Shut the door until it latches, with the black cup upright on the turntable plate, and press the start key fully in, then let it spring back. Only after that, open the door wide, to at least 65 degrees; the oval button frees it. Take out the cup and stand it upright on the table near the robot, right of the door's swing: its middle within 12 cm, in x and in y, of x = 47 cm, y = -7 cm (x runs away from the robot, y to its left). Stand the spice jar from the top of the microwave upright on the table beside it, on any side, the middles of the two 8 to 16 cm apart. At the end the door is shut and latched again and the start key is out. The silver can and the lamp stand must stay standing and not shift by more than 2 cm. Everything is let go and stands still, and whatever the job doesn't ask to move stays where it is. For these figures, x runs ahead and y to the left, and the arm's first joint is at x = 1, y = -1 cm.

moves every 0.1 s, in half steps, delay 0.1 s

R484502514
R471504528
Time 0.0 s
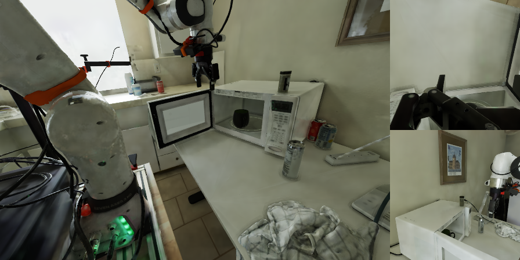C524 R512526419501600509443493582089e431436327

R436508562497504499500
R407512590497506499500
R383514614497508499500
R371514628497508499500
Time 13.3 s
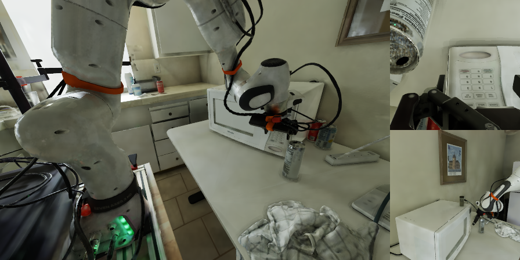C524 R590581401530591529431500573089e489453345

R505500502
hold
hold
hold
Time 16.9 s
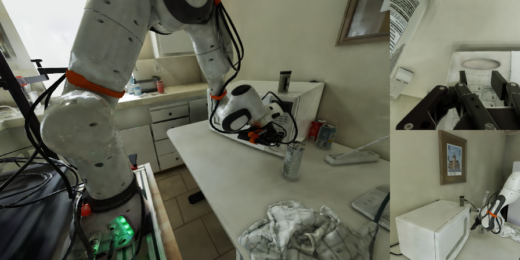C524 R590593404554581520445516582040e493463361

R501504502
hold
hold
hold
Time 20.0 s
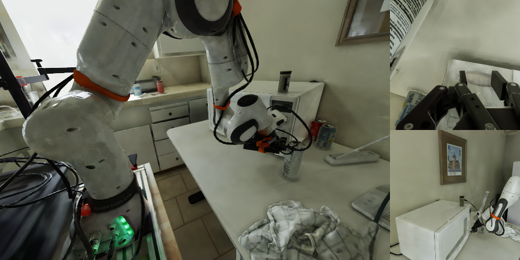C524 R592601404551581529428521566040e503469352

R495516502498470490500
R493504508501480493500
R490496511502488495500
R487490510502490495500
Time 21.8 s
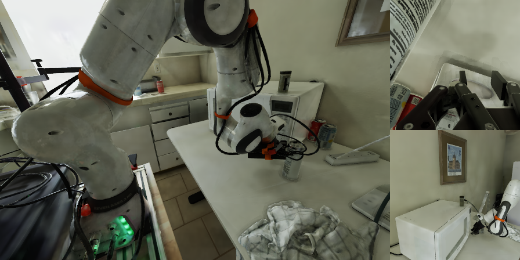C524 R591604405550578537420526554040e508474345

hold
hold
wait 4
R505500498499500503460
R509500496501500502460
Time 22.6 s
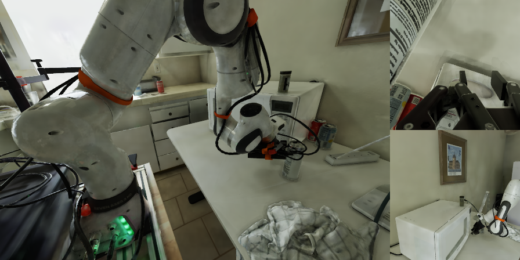C524 R591604404550578537420526554038e508473345

R513500494500500500464
R515502495500500500475
R518502501500500500485
R520502504
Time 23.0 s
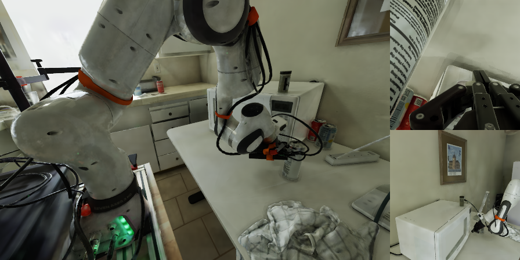C524 R592604403550579536420526554002e508473344

R523502512
R527504516
R530504522
R532506527
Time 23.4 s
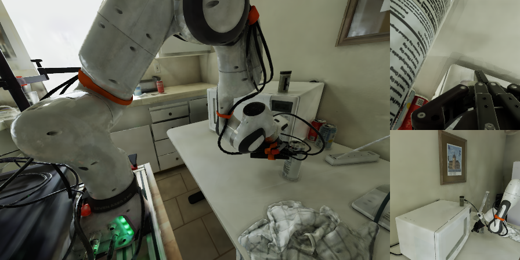C524 R593603403550579536420526554000e508473344

R529508531
R527510532
R523514527
R519516522
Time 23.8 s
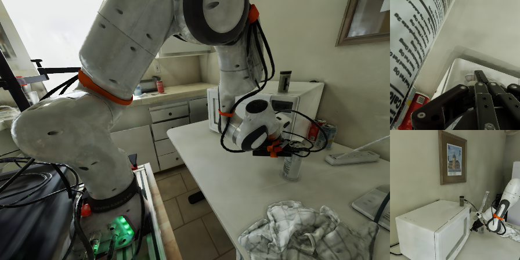C524 R596602404550579536420526554000e508473344

R517516519
R517516519
R517516519
R517516519
R515516519
R512514517
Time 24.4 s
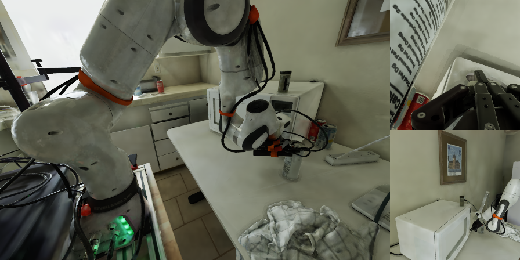C524 R596603405549579536420526554000e509474344

R509508516
R506502513
R504498509
R504496509
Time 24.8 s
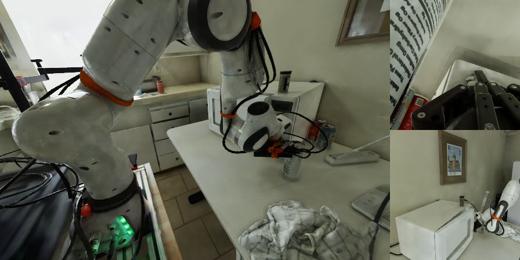C524 R597605406549579536420526554000e510476345

R504496509
R504498509
R504496509
R504496509
R504498509
R504498509
R504496509
R504496509
R497496503
R490496498
R482494489
R474494481
R467484475
R465474472
R471452476
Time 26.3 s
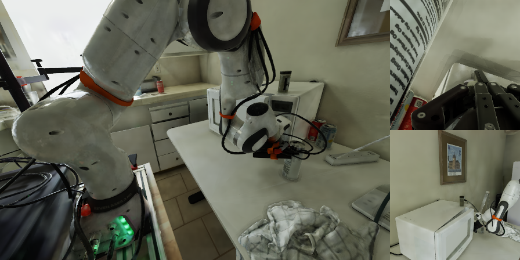C524 R596606404549579536420525554000e509475345

R476430480
R476418480
R474410481
R473410479
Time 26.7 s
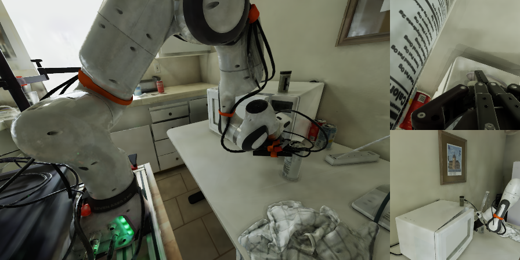C524 R596601404550578536420526554000e508472344

R473408479
R471406474498502505500
R471402469497502508500
R470394459495506513500
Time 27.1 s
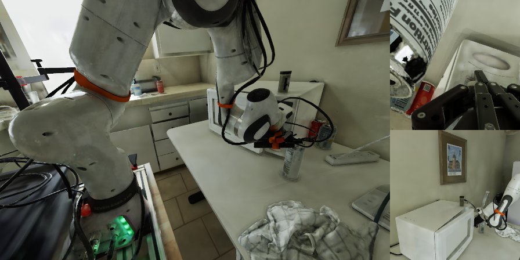C524 R596591404550579537420525554000e503465341

R471390450492508517500
R474388442486514524500
R473392435483518530500
R476396441479522536500
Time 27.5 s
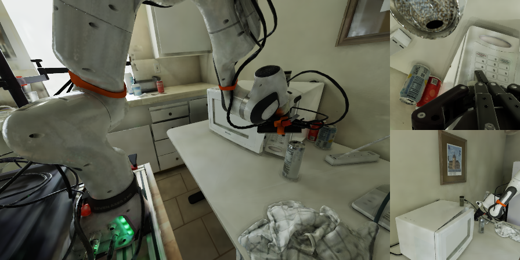C524 R597576400544583533420520557000e495456336

R481400447480524539500
R478402462481526541500
R477404473481526541500
R473406484481526541500
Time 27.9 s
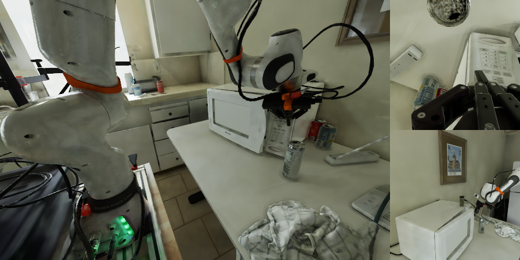C524 R597562395530593519424511564000e485449335

R471408493483526540500
R473418499486524537500
R477430497486522533500
R485458496493516523500
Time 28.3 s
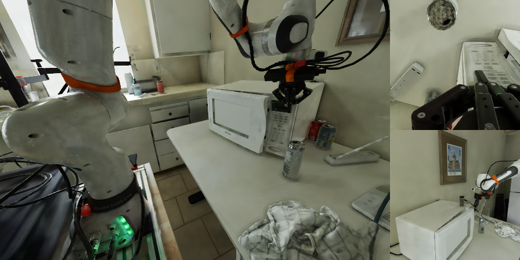C524 R594547395513599508431504572000e483448337

R491486495496510515500
R495506494500506509500
R492514493501504506500
R491510491
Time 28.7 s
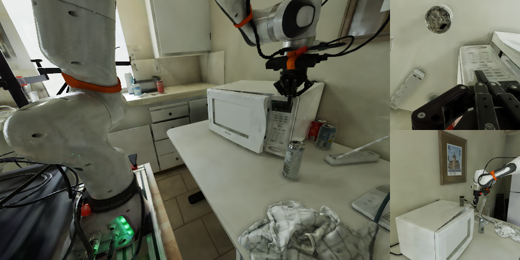C524 R594543395507600505434501575000e485448338

R490506492
R489502494
R489500496
R492500497
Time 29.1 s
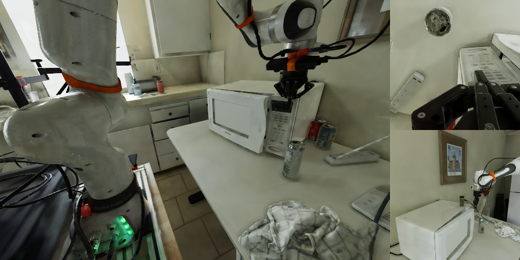C524 R593544394506600505435500576000e485449338

R494498496
R494498496
R494498496
R496498495
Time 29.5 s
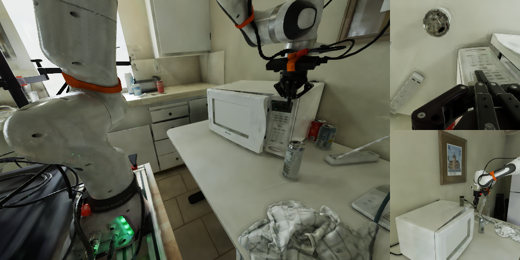C524 R593544394505600505435499576000e485449338

R496498495
R496498495
R496498495
R497500497
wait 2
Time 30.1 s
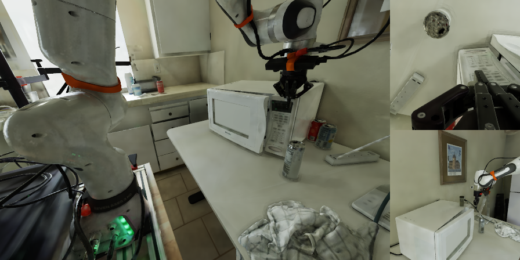C524 R592544394505600505435500576000e484448338

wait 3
R500480509
R496460515500498500500
R486430533498496501500
R477408552496494502500
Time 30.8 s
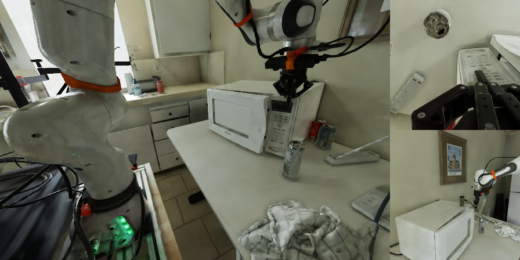C524 R592542394505600505435500576000e483448338

R467418583497494503500
R460440606497496503500
R459470615498498505500
R465492612496500506500
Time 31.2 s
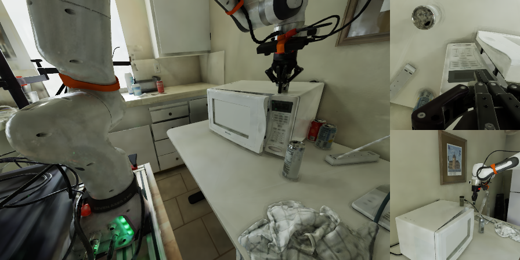C524 R586530405505600504432500573000e480446341

R479510599
R495520590
R508526576
R514528566
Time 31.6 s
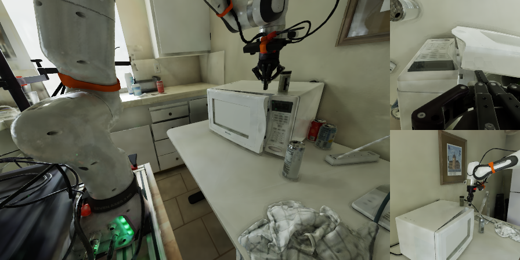C524 R578530421502600504431499573000e482448345

R519522546
R521514528
R522508514
R523504507
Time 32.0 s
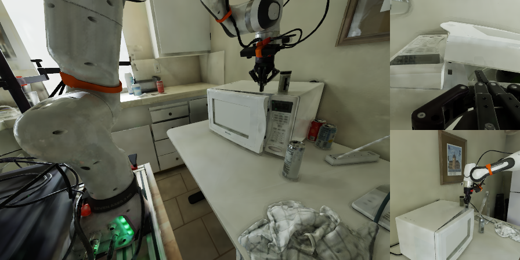C524 R578533426502600504432498573000e484450348

R520502506
R517502508
R512502508
R507500506
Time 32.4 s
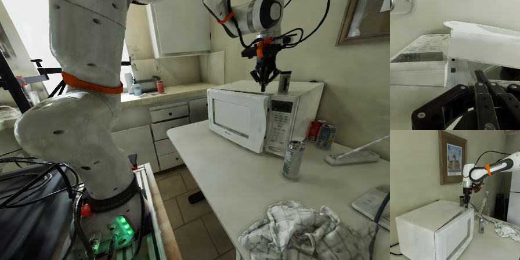C524 R580533426502600502432500574000e486452348

R503498503
hold
R497496499
R497498497
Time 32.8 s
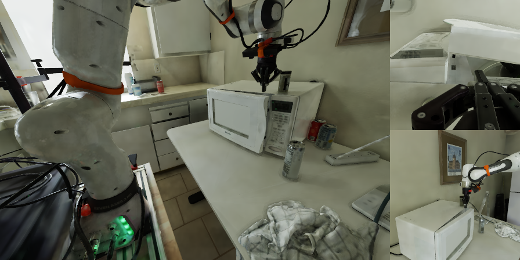C524 R581533427502600502433500574000e487453349

R497500497
R497500497
R497500497
R497500497
R497500497
R497500497
R496510495
R496520495
R496532495
R498542496
R498548495
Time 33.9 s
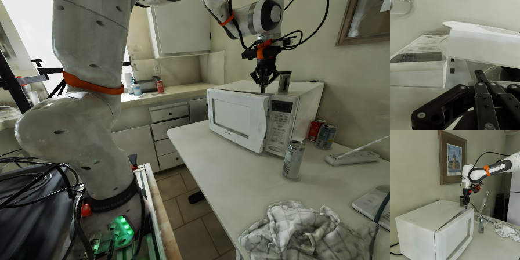C524 R580536427501600501432500573000e487453349

R495554489
R477542478502500495500
R458526464
R425510450502494495500
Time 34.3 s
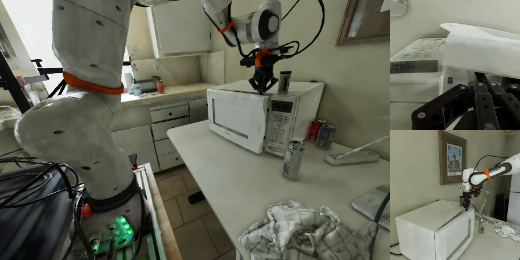C524 R578542426501600501432500573000e486452348

R397496441503488497500
R358492437504478498500
R330492434504472498500
R310494439503468497500
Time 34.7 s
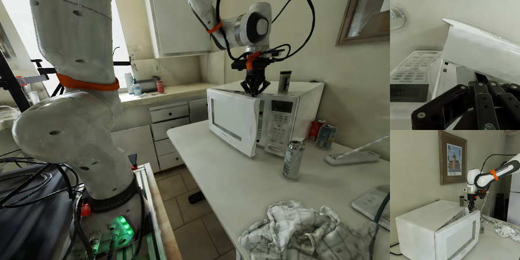C524 R565543421501600501427500569000e475445345

R302496444502466495500
R299498459504466494500
R302498470503464492500
R308496492505464491500
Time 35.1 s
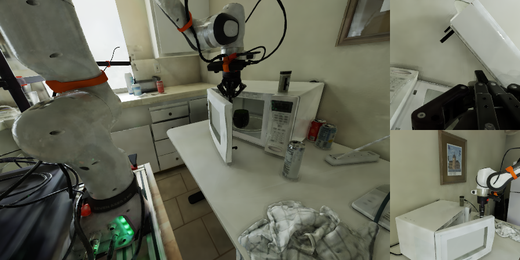C524 R533543416498600500416498554000e449437341

R313496509505464491500
R321496530507464492500
R328496547508462494500
R337496567508462494500
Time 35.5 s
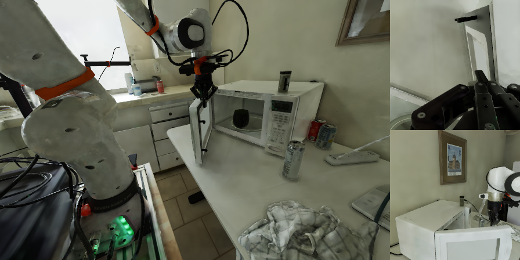C524 R507543420500600500408500540000e431437338

R345496580507460497500
R361496595508462499500
R373496608509464500500
R406494597507472501500
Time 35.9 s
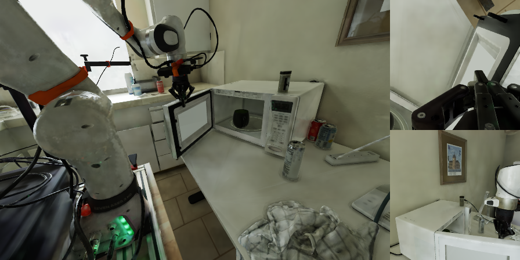C524 R481544432502600500402502518000e422438334

R430494588508480503500
R464496567507488506500
R488498547507494506500
R500498533506498504500
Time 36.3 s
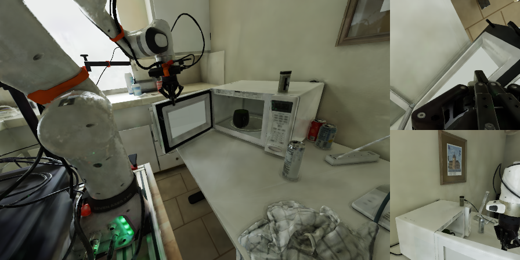C524 R472543439502600501400502509000e423438335

R503496527505500502500
R504494524
R506494524
R505496520
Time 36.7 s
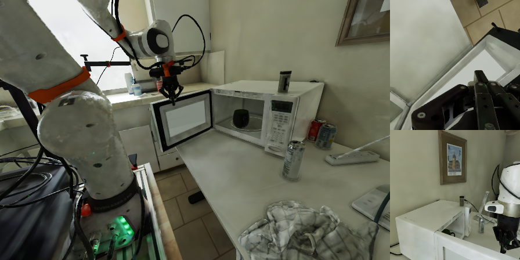C524 R472543441501600502400501509000e425437336

R503498512
R502500505
hold
hold
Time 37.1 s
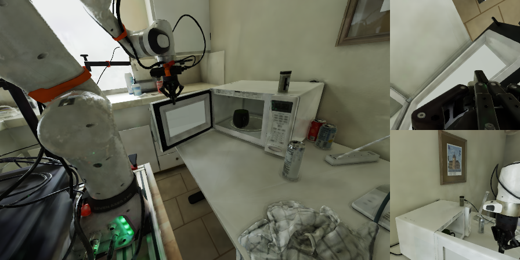C524 R472543443500600503400500509000e426437337

hold
hold
hold
R519504485496494495528
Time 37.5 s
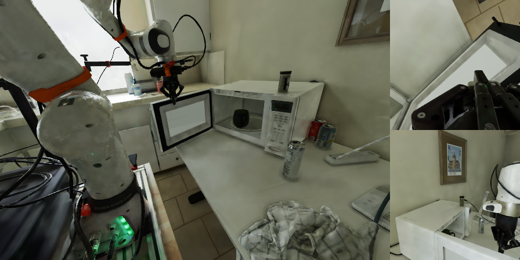C524 R472543443501600503400500509000e426437337

R539508474490488492528
R578518445478476481524
R607528421466464474514
R636538402456454470500
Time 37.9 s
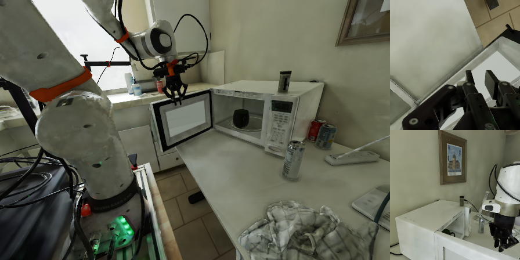C524 R480544439509600498400509503026e427437338

R649544392450448468500
R651546397448446468500
R648546405448446468500
R639544424452448471500
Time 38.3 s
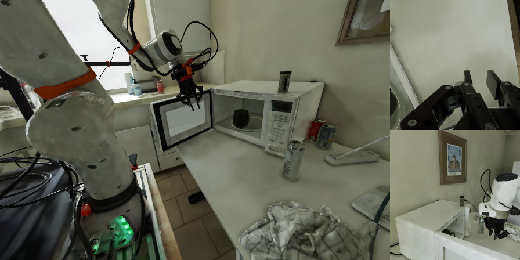C524 R507549423535591476408528472028e434437342

R632544438457448473500
R621544457462452478500
R612544467462454480500
R604546482464456479500
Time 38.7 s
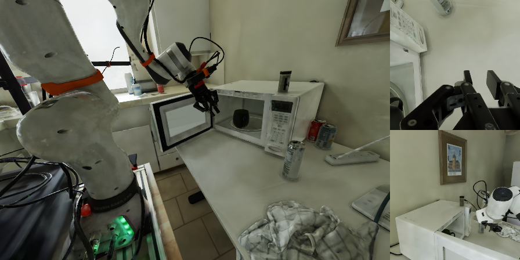C524 R526553415554579469422533447028e443437346

R598546493467458480500
R594548508466458478500
R596550518465460476500
R593556537466456474500
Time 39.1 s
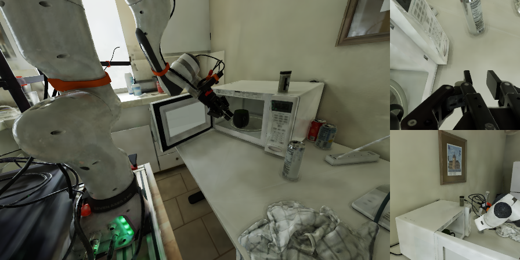C524 R544558414574562473445531422028e460440349

R592564549466454474500
R579576572464450473500
R567584590463448471500
R546594617465444470500
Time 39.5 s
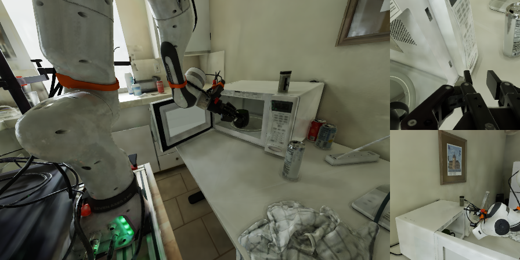C524 R558565423588545486474524407028e477449354

R531602637464442468500
R518604643465442470500
R510602645465444470500
R508584615469456475500
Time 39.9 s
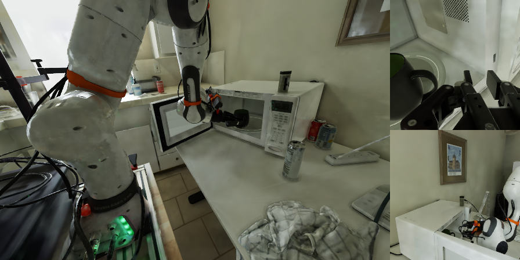C524 R561576442595531508504515401028e489461363

R506568587473468479500
R507542550478482486500
R506524524482490490500
R502512505486496493500
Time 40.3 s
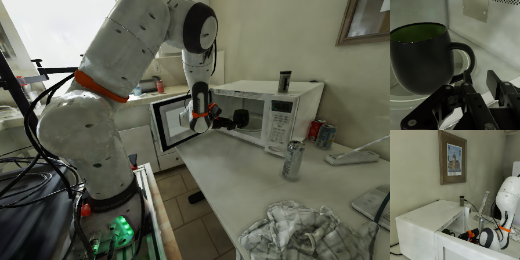C524 R562585455595523522521506402028e495472371

R501506497489498494500
R499506494489498496500
R497508493489498496500
R498508495490500498500
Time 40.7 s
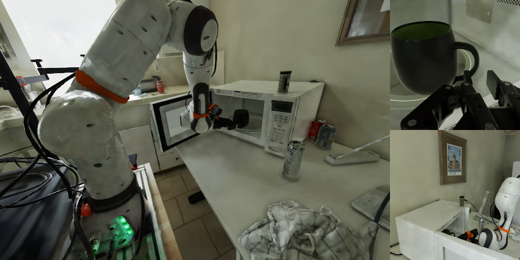C524 R562585456595523522522503403028e495473372

R498504495495500498500
R498502496
R500500496
R500500496
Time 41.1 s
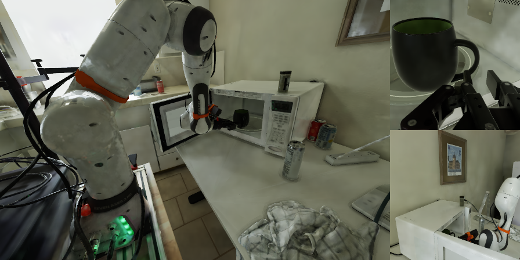C524 R562586456595522523523500403028e494473373

R500500496
R500500496
R498500496
R498500496
R498500496
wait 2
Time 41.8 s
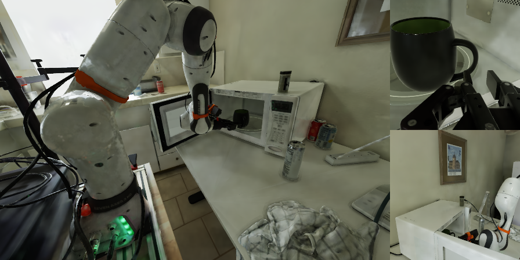C524 R562586456595522522523500403028e494473373

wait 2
R515498504
R529496507
R543496509
R551500512
